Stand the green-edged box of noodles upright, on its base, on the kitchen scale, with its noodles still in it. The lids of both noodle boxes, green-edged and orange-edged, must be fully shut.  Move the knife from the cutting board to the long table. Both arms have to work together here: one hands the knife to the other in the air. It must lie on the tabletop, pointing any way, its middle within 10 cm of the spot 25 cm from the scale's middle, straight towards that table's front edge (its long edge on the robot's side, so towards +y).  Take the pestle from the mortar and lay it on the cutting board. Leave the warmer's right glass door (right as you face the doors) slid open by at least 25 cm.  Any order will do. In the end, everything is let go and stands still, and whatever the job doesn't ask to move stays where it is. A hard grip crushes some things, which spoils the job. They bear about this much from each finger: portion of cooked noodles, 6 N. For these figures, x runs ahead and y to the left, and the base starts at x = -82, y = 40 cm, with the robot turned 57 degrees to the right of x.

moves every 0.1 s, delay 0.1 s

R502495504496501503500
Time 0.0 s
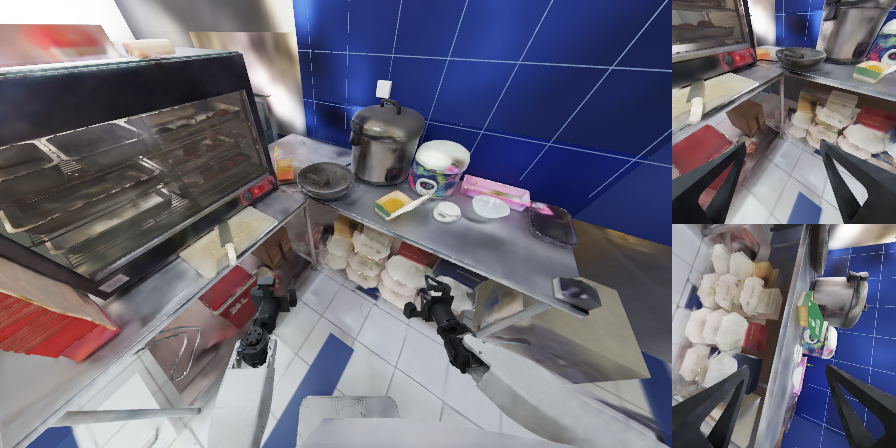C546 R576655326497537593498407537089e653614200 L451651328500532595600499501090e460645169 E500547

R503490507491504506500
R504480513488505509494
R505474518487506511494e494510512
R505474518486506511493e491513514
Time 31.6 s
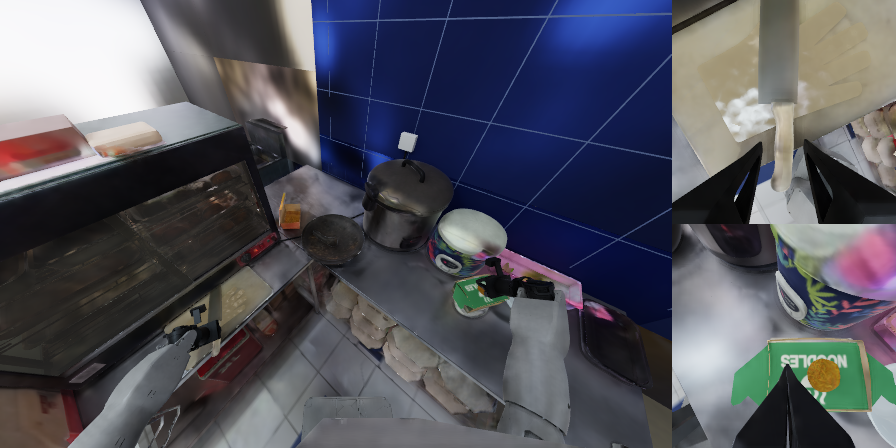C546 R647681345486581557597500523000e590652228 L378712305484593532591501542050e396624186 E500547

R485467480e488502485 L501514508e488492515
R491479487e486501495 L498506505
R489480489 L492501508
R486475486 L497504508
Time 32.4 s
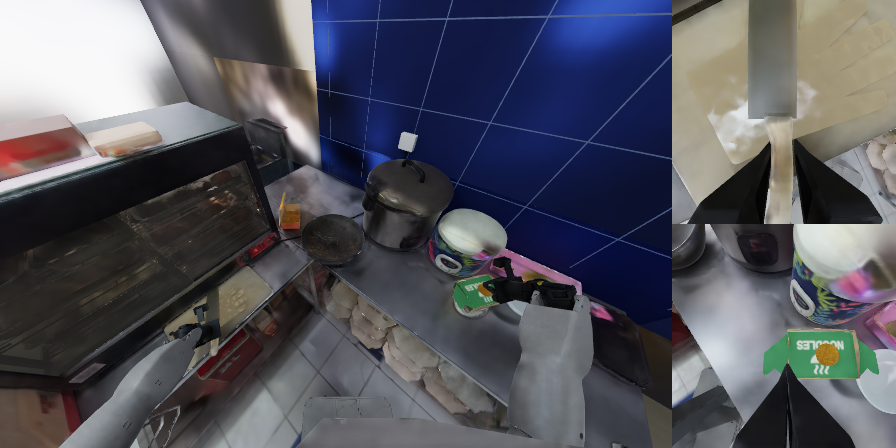C546 R640667335487582557597499523000e586654221 L377719308484593533591501542027e392622192 E500547

R497495501 L502498502500500499474
R499495501 L502499501500500499474
R500497500 L507496497
R500497500 L513494492
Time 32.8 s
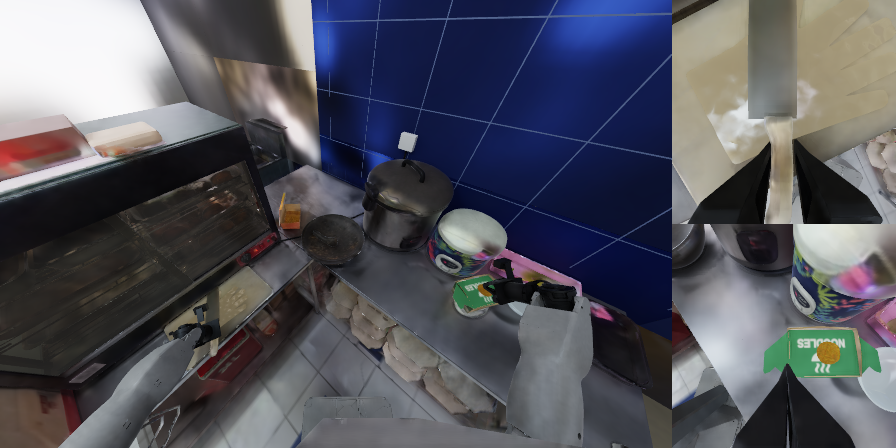C546 R640668335487582556597500523000e585654221 L377718308484593533591501542027e392622192 E500547

R500497500 L523495483
R500498500e490499508 L528499475e501492478
R500498500e488499509 L525501477e500492482
R499498502 L524499478
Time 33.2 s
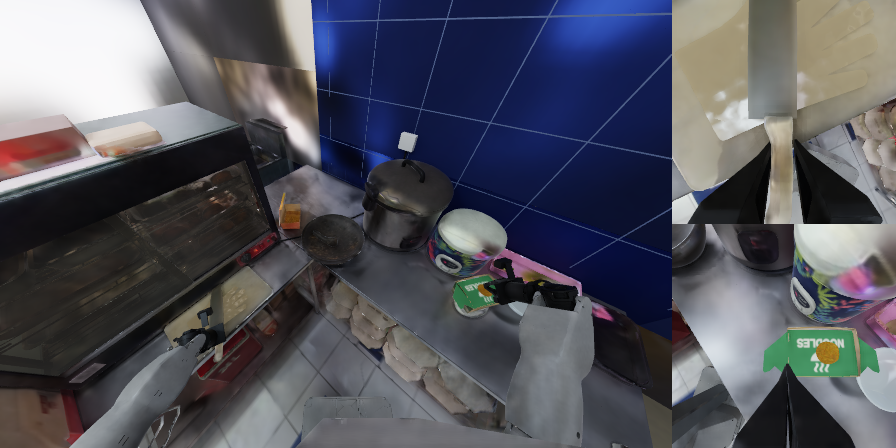C546 R640667334487582556597499523000e584654222 L386717303485593533591500542027e393621186 E500547

R497499501 L524497477
L523496481
R502500498 L520488483
L514480486
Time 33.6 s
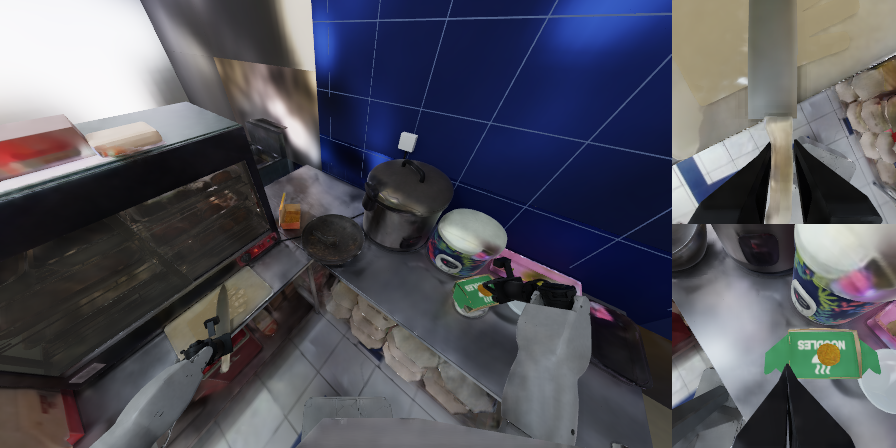C546 R639667335486581557597500523000e582654223 L395717295485593533591500541027e394619180 E500547

Re492499506 L511475491
Re492499506 L507482493
R498499502 L506485495
R499499501 L504486496
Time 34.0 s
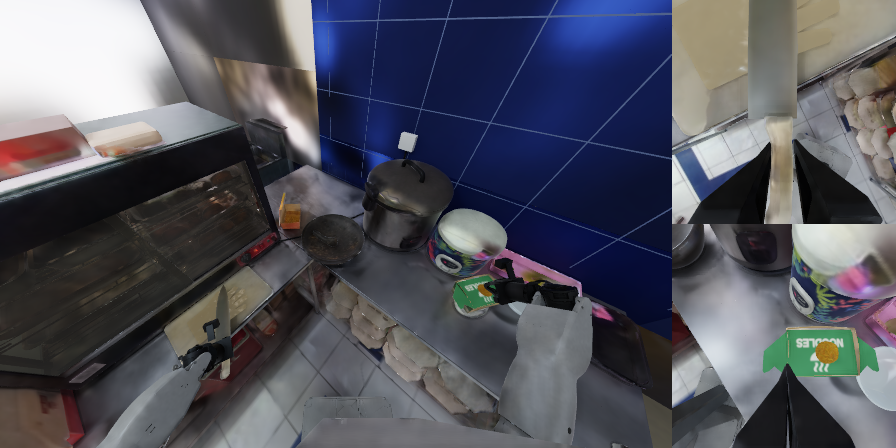C546 R640667335487582556597500523000e581654224 L399710292485593533591500541027e394617175 E500547

L503486497
L503489496
L502490497
L501491498e494492498
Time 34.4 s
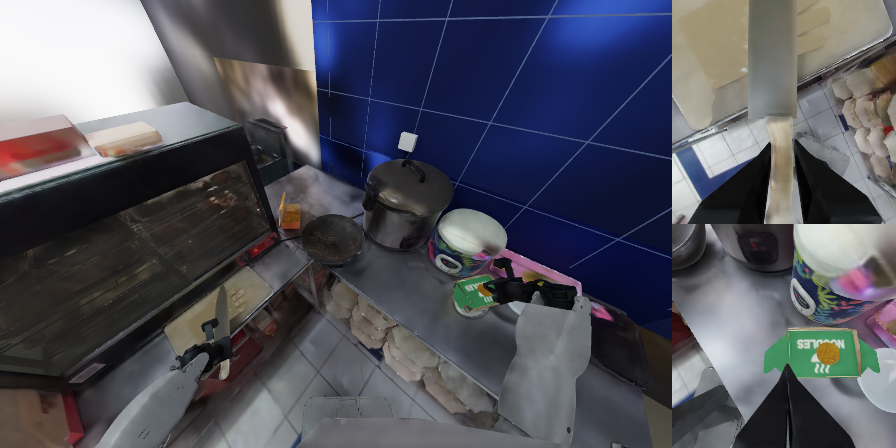C546 R640667335487581557597500523000e581654225 L400705291486593533591500541027e394615173 E500547

L501490498e494492499
L501489499
L500492500
L500496500
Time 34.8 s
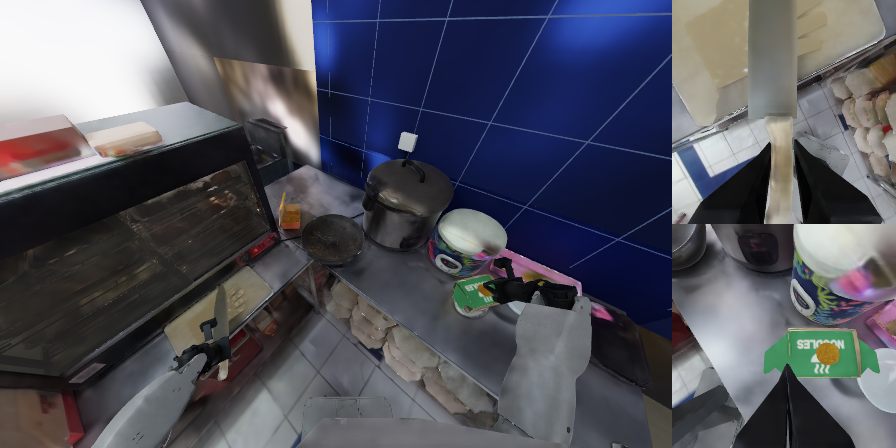C546 R640667335487581557597500524000e580654225 L401703290485593533591500542027e393614172 E500547

L499497500
L499497500
L499497500
L500498500
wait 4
R494500499502498502514 L512497503503503497490
R488502498503496504506 L524495507505506494490
R484504498503495506506 L534494509507509491490
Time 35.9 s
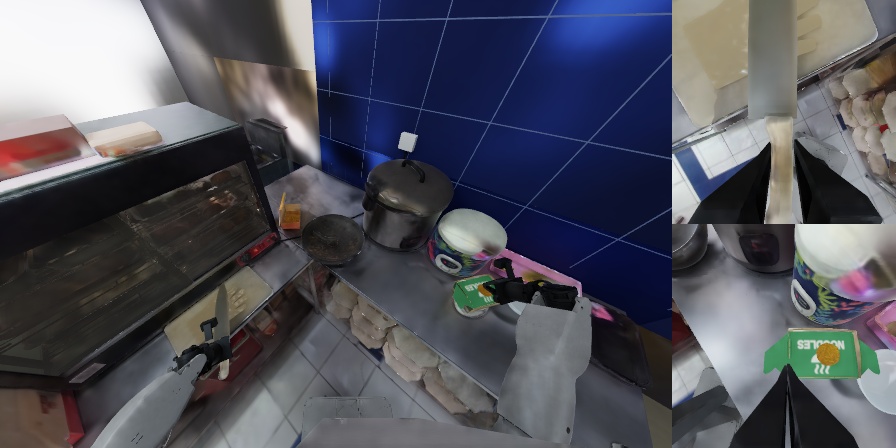C546 R639667335485580558597500525003e580654225 L403702291488593535592497539027e392613172 E500547

R484504498502496506500 L536493509507510491490
R488503498501497504500 L529494507506508493490
R487505497502496505505e503500488 L529494508506508493490
R483506496503495506505e505500485 L533494509507509491490
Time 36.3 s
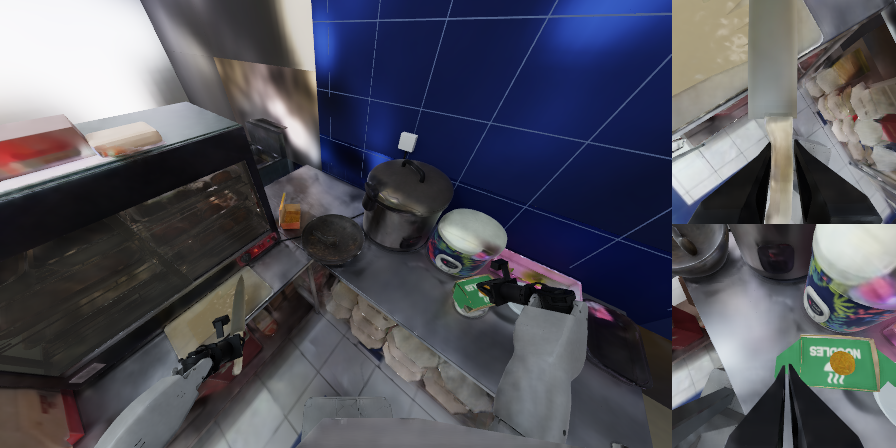C546 R633667335476577560595506531004e577654224 L416700295504590544595483527027e391611172 E500547

R486508494501495505500 L530494509506508492490
R488506494501496505500 L530494509506508492490e502503502
R485504497503495506500 L534492511508509491490e503505504
R485504497503496505500e506499486 L530492511507507491490
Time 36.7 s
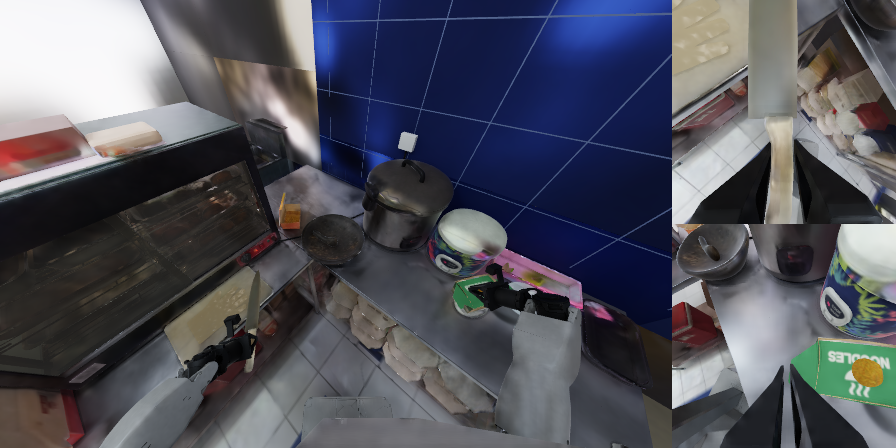C546 R627670333466573560592512537007e578654219 L428698297520584550595470513027e390611173 E500547

R484506497502496506507e509499483 L530493511507507492490
R483508493501494506507 L534492513508508491490
R491506493501496504505 L529492513507507492490
R487504497503496505505 L529492512507508492490
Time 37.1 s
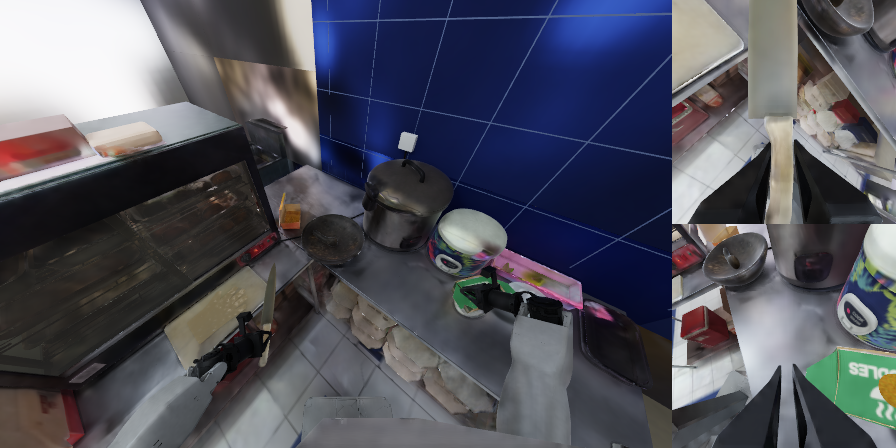C546 R620672333456567560588518544013e579654216 L442696300535576555591458499027e391613175 E500547

R483504497503495507500e509498486 L531492513508509491490
R484506497502495506500e513498483 L528492513507507492490
R486509493501495505505 L529491513507507492490
R491506493502496505500 L534491513507509490490
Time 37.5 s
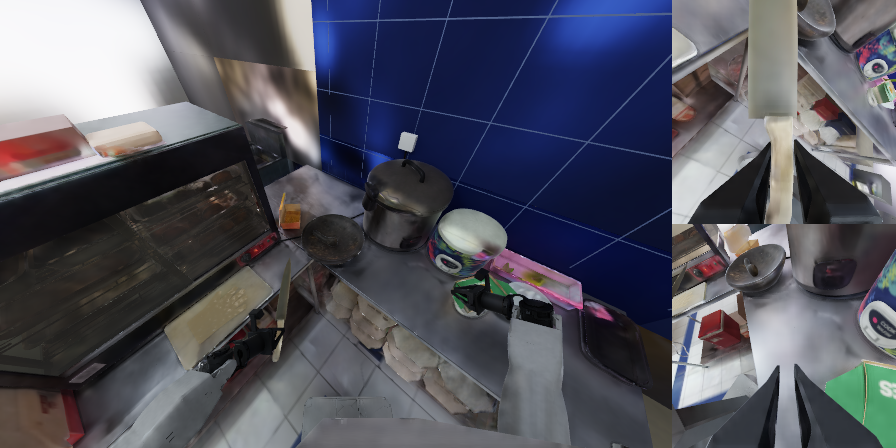C546 R613673332446560559583523551017e580654212 L453694304549566556585449485027e391616179 E500547

R486504497502496506500e507498489 L530491514507507491490
R484505497502495506500e510497488 L530491514507507491490e512516512
R483507494502494506500 L534491513508508490490
R491506494502496504500 L531491513507507491490
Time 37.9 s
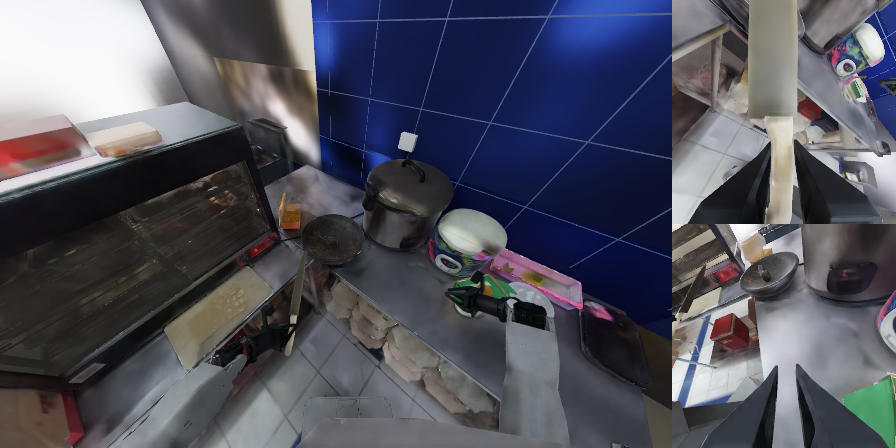C546 R607674331438553558577528558020e581654210 L465692307563555555576442471027e393620184 E500547

R486505496502496505507 L532490513507508491490
R483504497502495506508e508497490 L534490513508509490490
R484504497502495506505e512497489 L529490515508507492490
R485507494502495505505 L531489515507507491490
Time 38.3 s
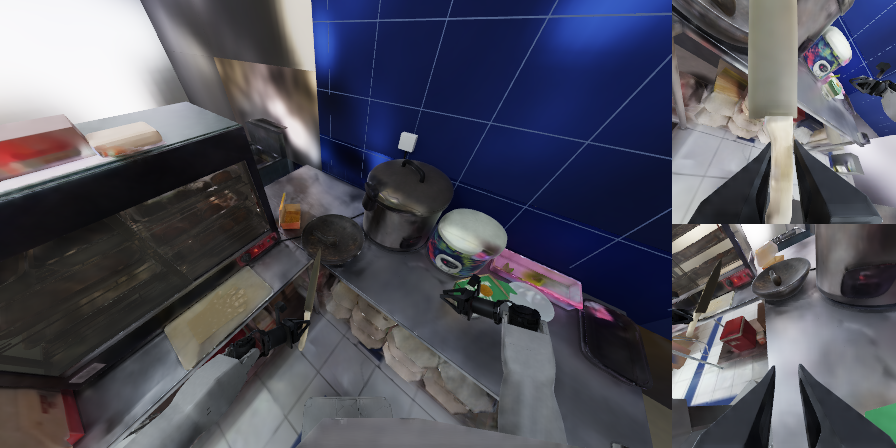C546 R600676330430546555571531564027e582654208 L478690310575542551565437457027e397626190 E500547

R491506494502496505500 L536489513508508490490
R487504496502496506500 L532490514507507491490
R484505497502495506505e509497493 L533489513507508490490
R482504497503495506500e511497492 L535489513508509489490
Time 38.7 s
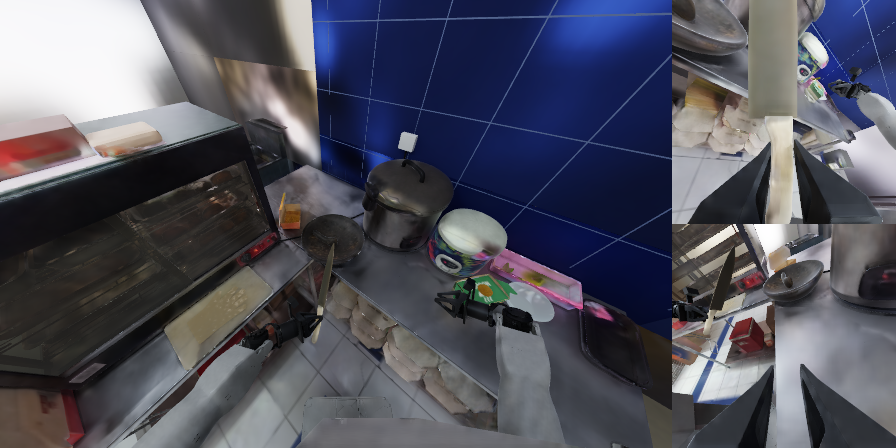C546 R596678329424539552564533569031e583654206 L490688314584529545552435445027e403632196 E500547

R486506495502495505500 L531489515507507491490
R492506494501496505500 L532488515507507491490
R486505496502495506500 L536487513508509490490
R485504497502496505500e510497495 L532489513507507491490e526516522
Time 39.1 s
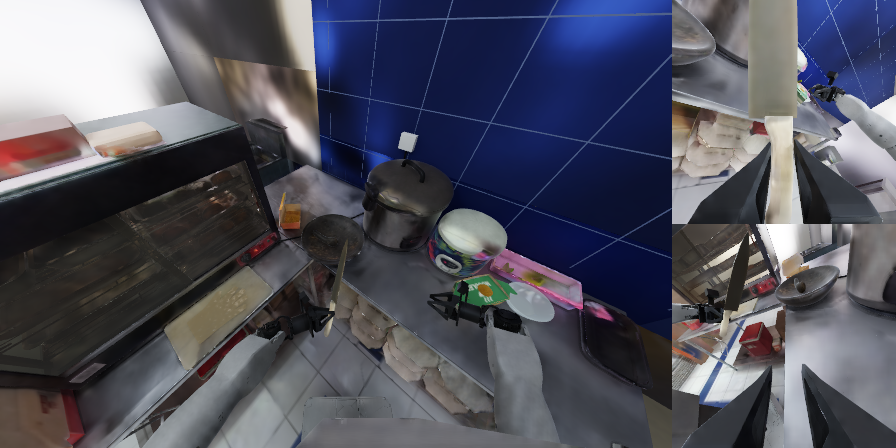C546 R590680327418532548557536574034e585653205 L501686317592515537537435434027e410638205 E500547

R485504497502496506507e513497494 L533488513507507490490e529516523
R486504496503495506507 L537488512508509489490
R493506495502496504505 L533489513507508491490
R487505496502496505505e509498499 L534487514507508490490
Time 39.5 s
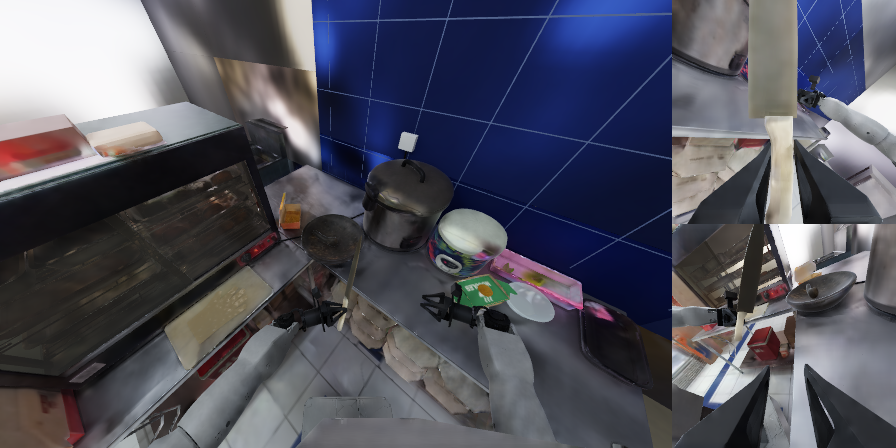C546 R584682326413523543549537579040e587653205 L514684321596501527521438425027e419644214 E500547

R483504497502495506505e512497499 L536486513508509489490
R487505496502495505500 L532489513507507491490
R492505497502496505505 L535487512507508491490
R487503497503495506500 L537487511507509489490
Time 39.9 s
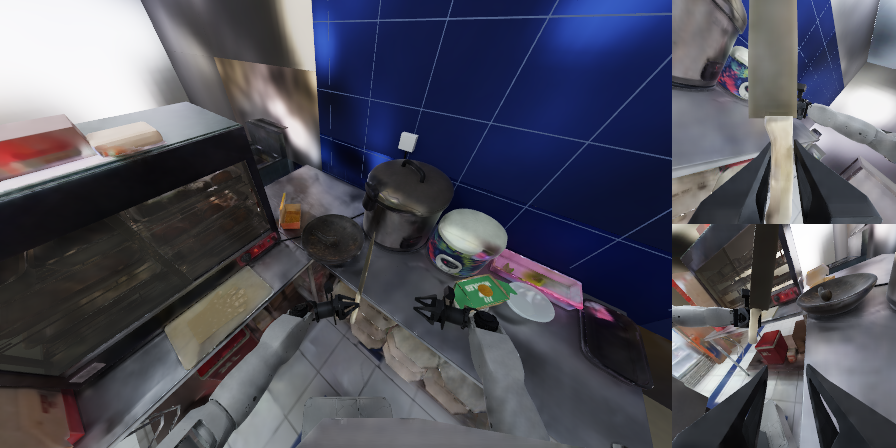C546 R577684324409515538540538583045e589653205 L525681324598487515505444417027e429648224 E500547

R485503499502496505500e514497501 L534490513506508491490
R488501500502497505500e519496500 L533487512506507491490
R494503497501496503500 L530488510506507492490
R501503498501498502500 L527489510505506493490
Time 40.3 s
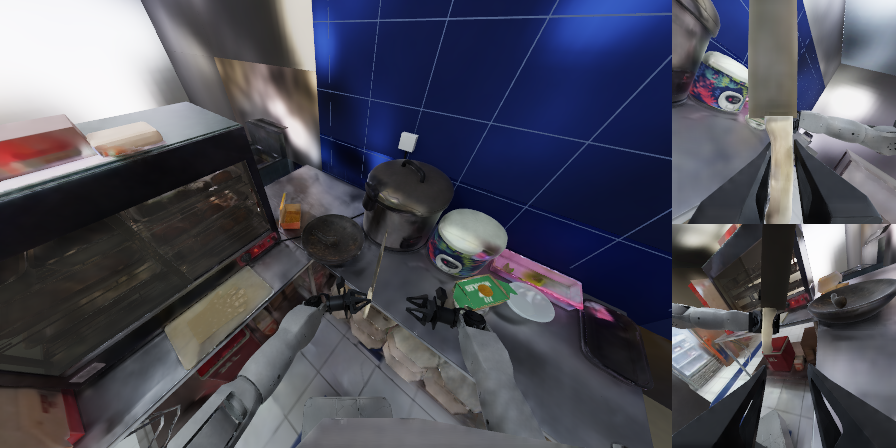C546 R570685324406506532532537587048e592652206 L537679327597475503490451413027e441649235 E500547

R496502499501498502500 L524490508505506494490
R496499500e515496499 L516491506503504495490
R495499500501499502505e518495498 L513493505502503496490
R498501497500498501506 L512494503502503496490
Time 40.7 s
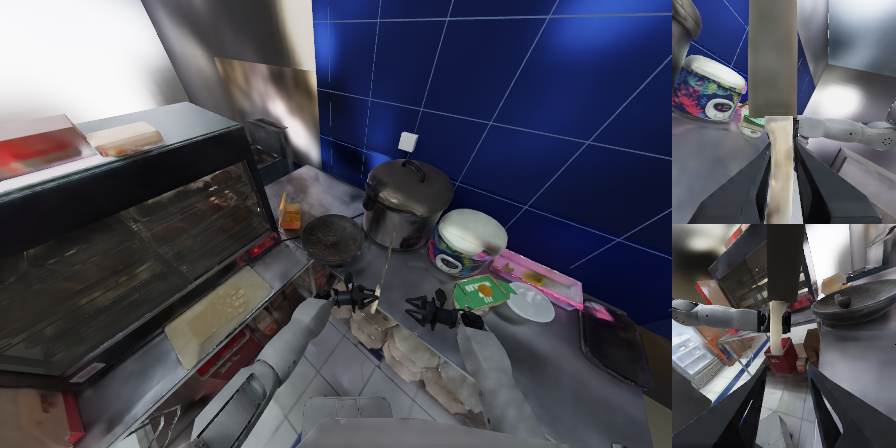C546 R568685323405502530529537588048e594652207 L544677330595469495482456412027e449649243 E500547

R504502499 L512494504502502497490
R498501499500499502500 L513492503502502497490
R497500499e512496500 L512491502502503496490
R495500499501499502500e515495500 L511493503502503496490
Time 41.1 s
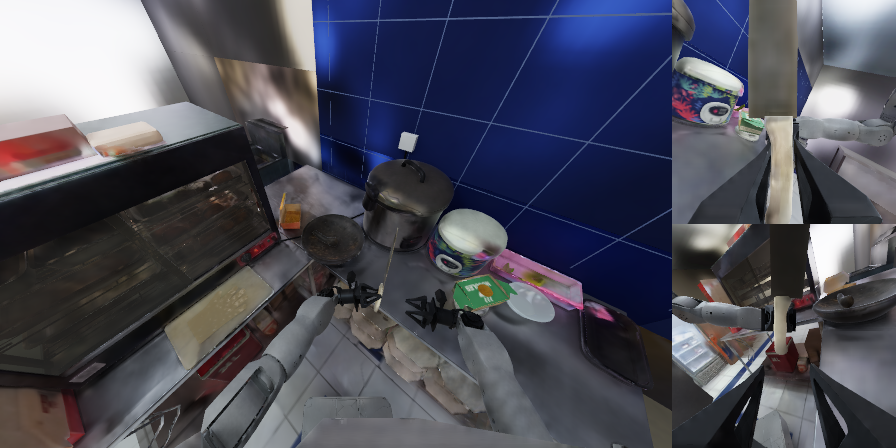C546 R569686323404502529527537589052e598651207 L546677331594467493479459411027e453649246 E500547

R497501498 L511493503502503497490
R505500500 L509493503502502498490
R503500499 L506493502
Re506497500 L503495501
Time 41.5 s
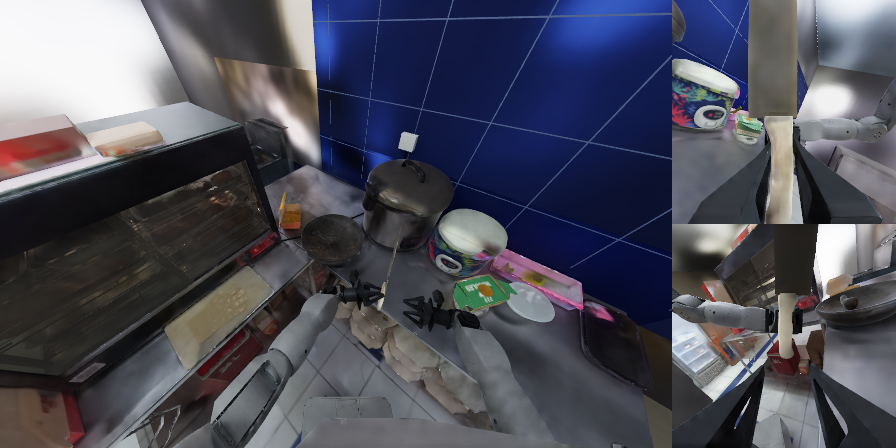C546 R567686322404500528526536590052e600651207 L549676332593465490475461411027e456648249 E500547

Re506497500 L502496500
L502496500
L503496500
L503496500
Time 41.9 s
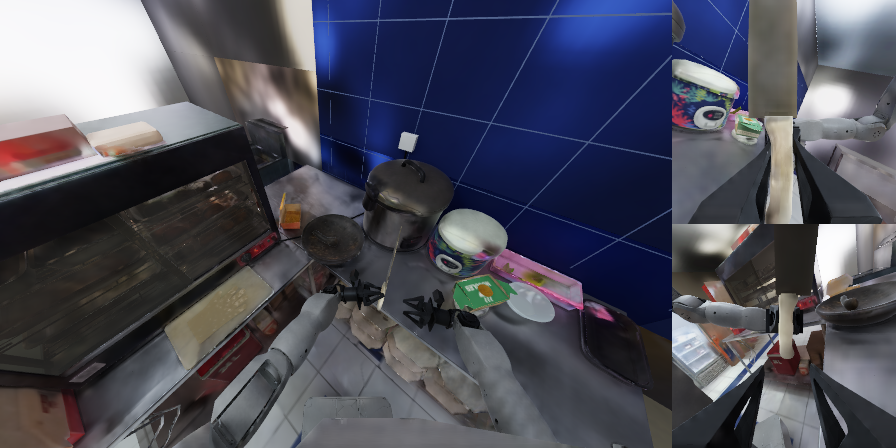C546 R567686323404500528526536590052e601650207 L549676332593465489475462411027e456648249 E500547

L502496500
L501497500
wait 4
R487499504499499501500
R474499507498499502500
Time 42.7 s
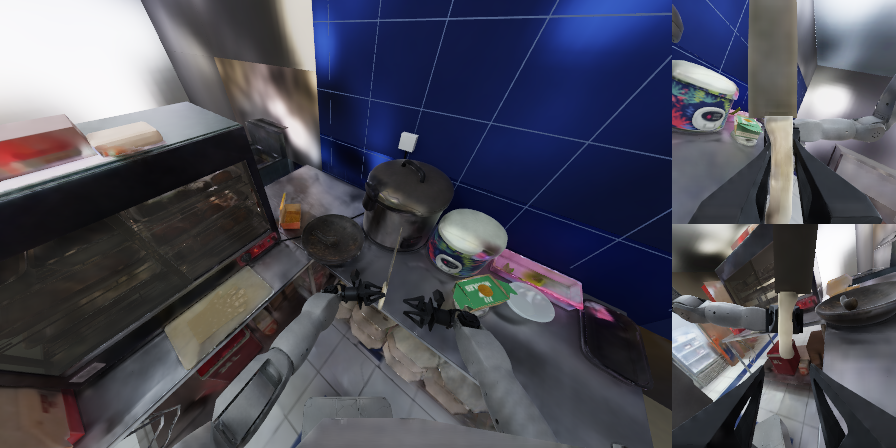C546 R567686323404500528526536590052e601650207 L550676332593464489475462411027e456648249 E500547

R467499508498499502496
R469497509
R474497507499500501500e494501504
R486497505e501499502
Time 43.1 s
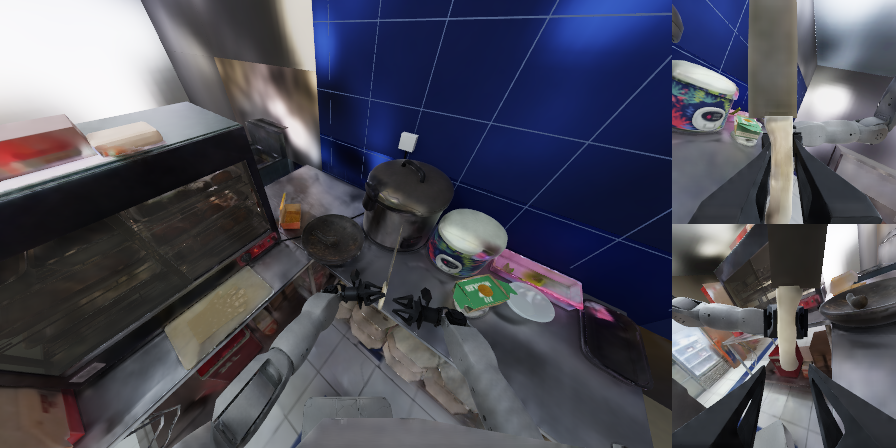C546 R556687325404499527525539589049e598651209 L550676332593464489475462411027e456648249 E500547

R489496504
R493496505
R490496505
R490497504
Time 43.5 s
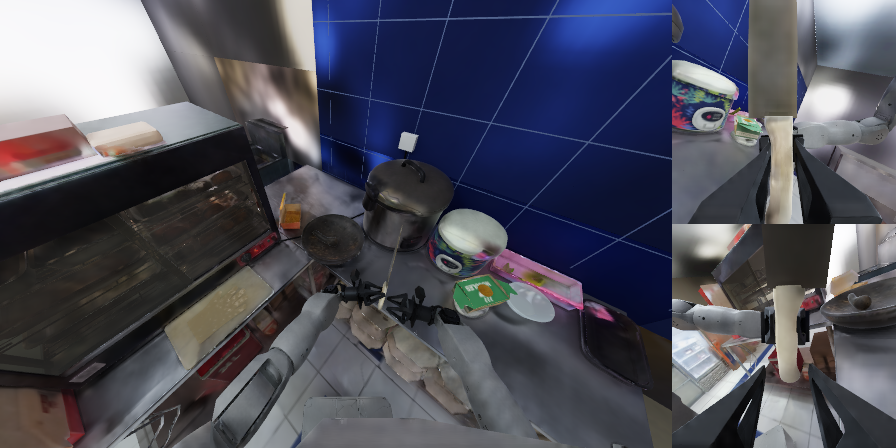C546 R552687326404499528525539588049e597652209 L550676332593464489475462411027e456648249 E500547

R491498503
R491498503
R490498502
R490498503
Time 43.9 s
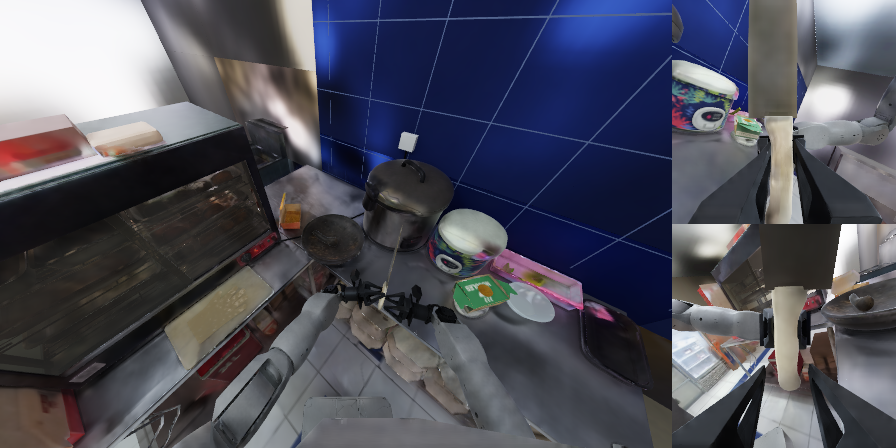C546 R549687327404499527525539589049e596652210 L550676332593464489475462411027e456648249 E500547

R493498502
R496497502500500500460
R499498501500500500460
R499498500499499500464
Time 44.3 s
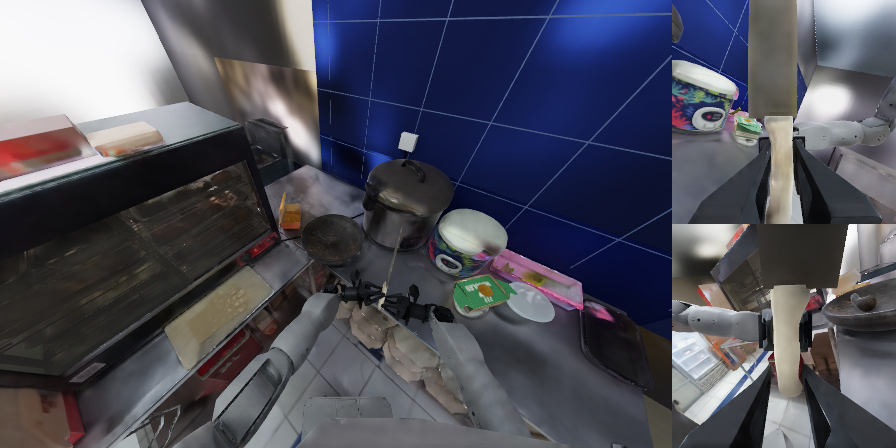C546 R547687327404499527525539589031e595652210 L550676332593464489475462411027e456648249 E500547

R499498501499500500474
R499498501500500500474
R499499501500500499474
R499499501
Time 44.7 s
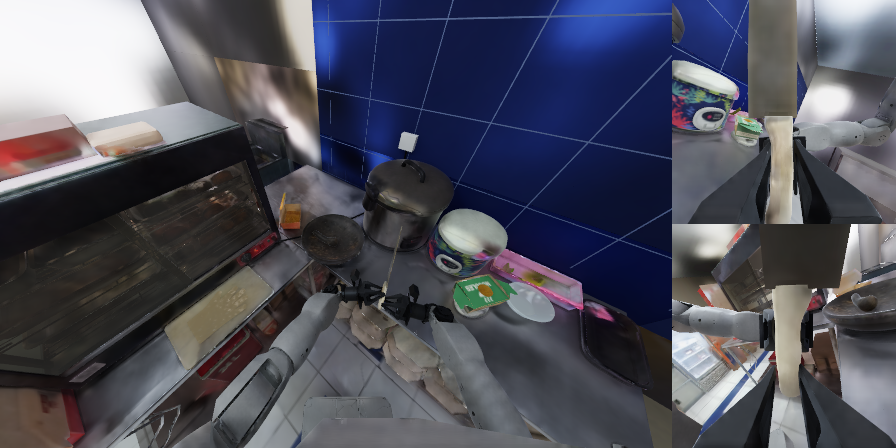C546 R547687327404499527524539589026e595652210 L550675332593464489475462411027e456648249 E500547

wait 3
L500499499500500500524
L500499499500500500524
L500499499500500500522
R500494499 L500502501499499500505
R500495499 L499503501
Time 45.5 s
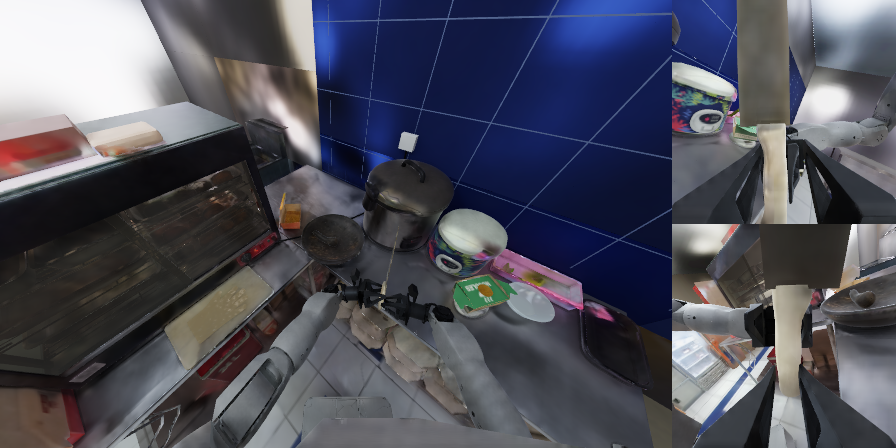C546 R547688328404501527526540588026e595652210 L550674331592463488474463411049e457648249 E500547

R500496499 L499502501
R500497500
R514498495 L486505502
R528499491 L474510504
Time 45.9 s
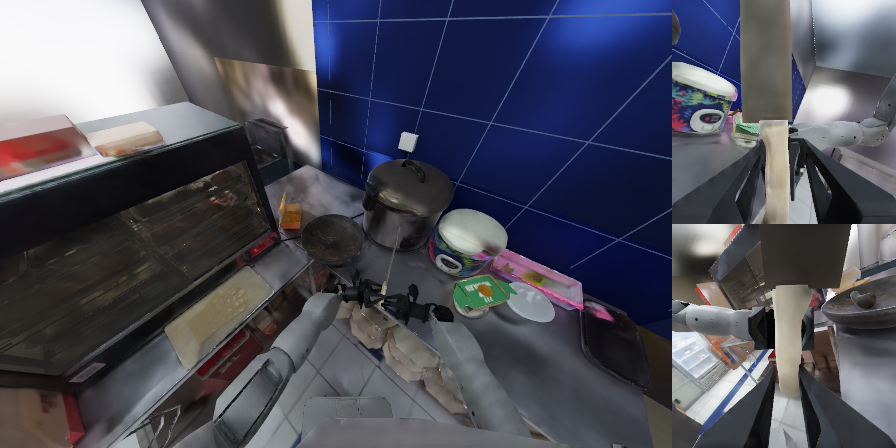C546 R547687328404500527525540588026e595652210 L550675331592463488474463411049e456648249 E500547

R526500493 L478509503
R528504490498500494490 L472510505
R528506485496500490490 L468509505500499501500
R532505482496500488490 L463512506
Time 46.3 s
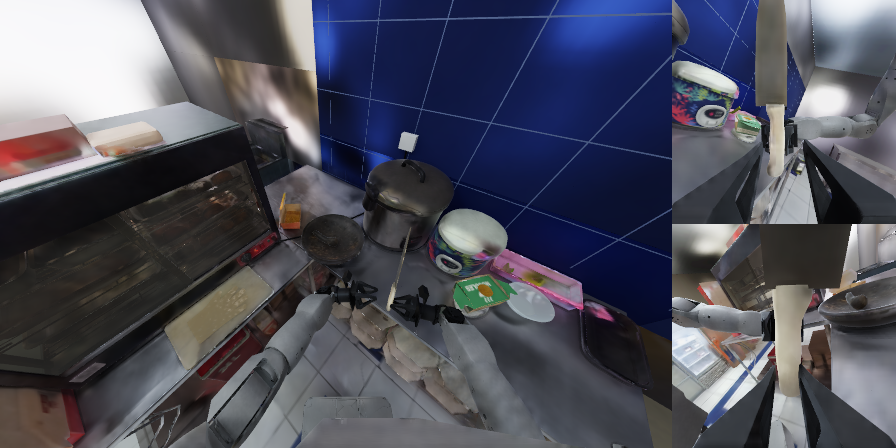C546 R556687325404503527526539588026e600651208 L541679332592463488473462411049e453648249 E500547

R524504486497500492490 L473509504
R524505487497500490490 L472505500500495505500e469497491
R526507485496500487490 L468501495500492507500e456498478
R528504483496500487490 L462501491500492507500
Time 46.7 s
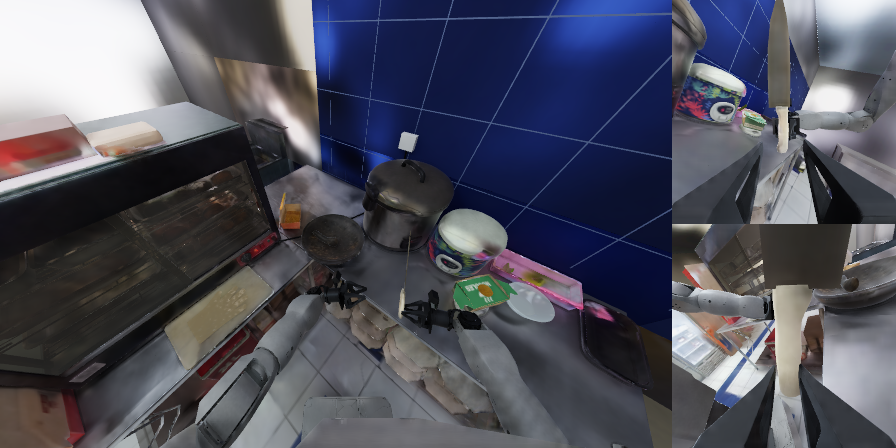C546 R566689320405517527532539586026e608647202 L531680334594466492479462410049e446647248 E500547

R534505482496500485490 L458506485498491509500
R536507480495500484490 L464504482497490510500
R529506481495499486490 L473497481499493508500
R530506482496500486490 L472498483499492509500
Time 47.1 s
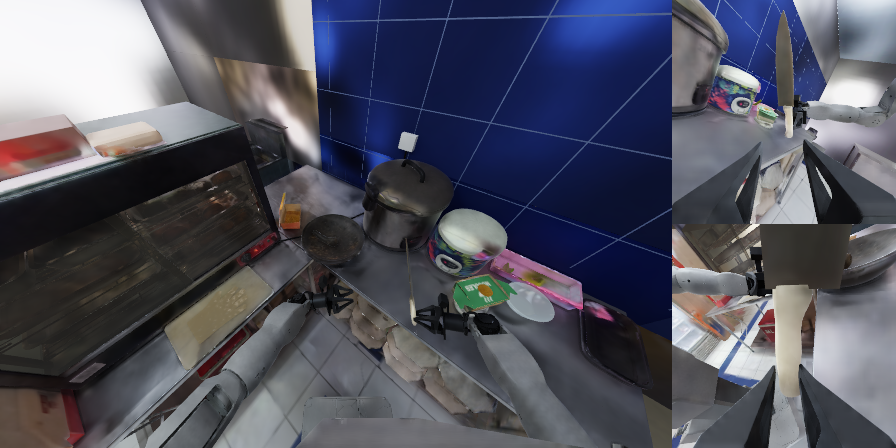C546 R578691314410536526539537584026e617643196 L518681329597477506496459409049e429646235 E500547

R532506481495500485490 L470497484499490510500
R530504482496500487490 L474496483499491508500
R532504482496499486490 L471501482498491509500
R533507480495500484490 L470500482498490510500
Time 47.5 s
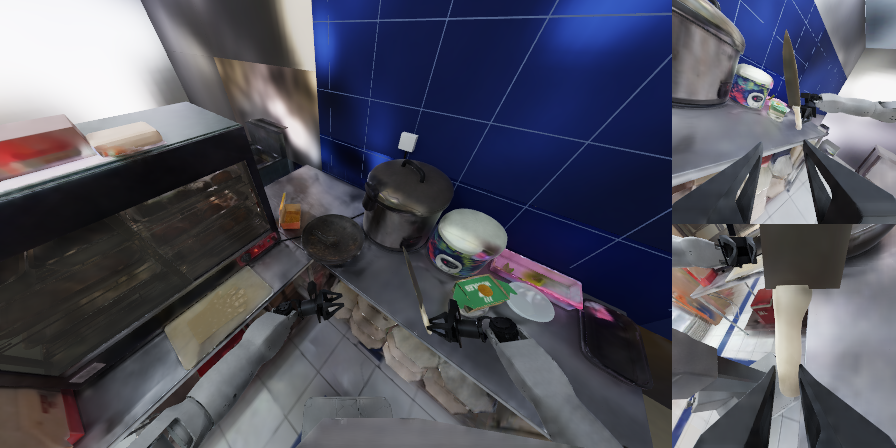C546 R589693308419553523545533583026e626637190 L508679325597489520514459410049e416642222 E500547

R529505483496500486490 L475497482499492508500
R531504483496500486490e525478489 L473499482498492509500
R532506480495500485490e525476489 L471498484498491510500
R530505481495499486490 L476496483499492508500e479482469
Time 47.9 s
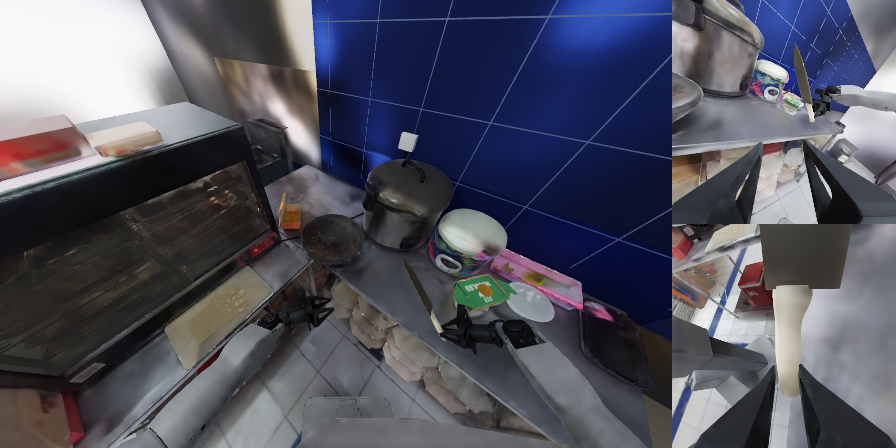C546 R600695302430568521552528581026e634630186 L498678321594501534531460414049e405636211 E500547

R532504482496499486490 L473499482498492509500e480480469
R533505481495500485490 L472499482498490509500
R530504484496500486490 L477498480498492508500
R532504483496500486490 L475500480498492509500
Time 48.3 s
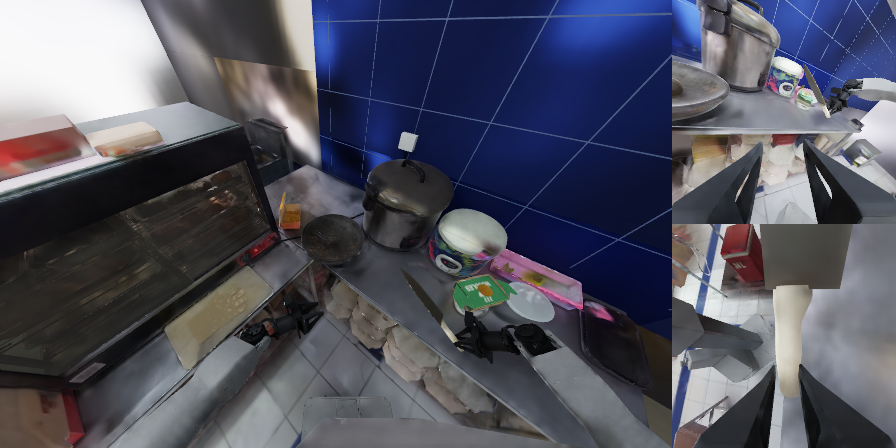C546 R612697295444581516556523579026e641623182 L487676316588512546547463420049e397629199 E500547

R533505481496499485490 L472498483498490510500
R530504482496499486490 L475496484499492508500
R531504482495500486490 L476499481498492509500
R534504482495500485490 L473498482498491510500
